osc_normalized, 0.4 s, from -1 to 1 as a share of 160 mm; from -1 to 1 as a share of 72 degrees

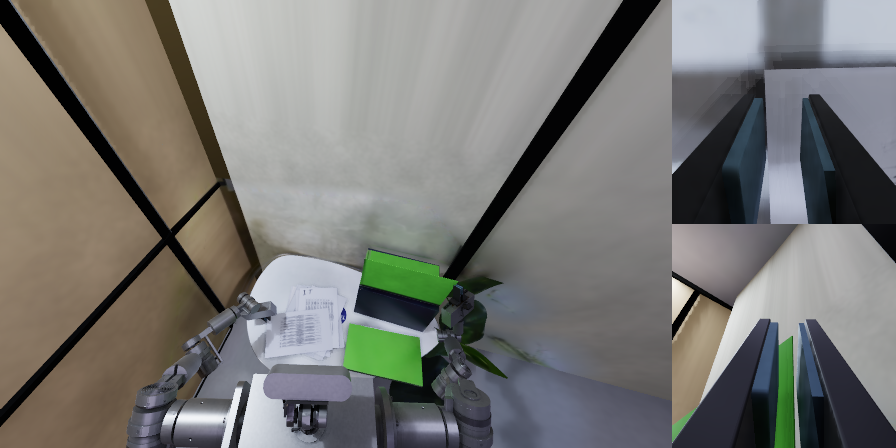R 442 -540 460, 34 24 91, 57 -82 1, 7. L 477 298 31, 9 -19 -98, 13 -97 21, 14. Camera -55 -36 1362, 67 -1 -74, 2 -100 3

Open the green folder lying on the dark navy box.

[-0.082, 0.017, -0.008, -0.009, -0.052, -0.004, 0.94, -0.006, -0.006, -0.002, -0.001, 0.001, 0.001, 0.45]
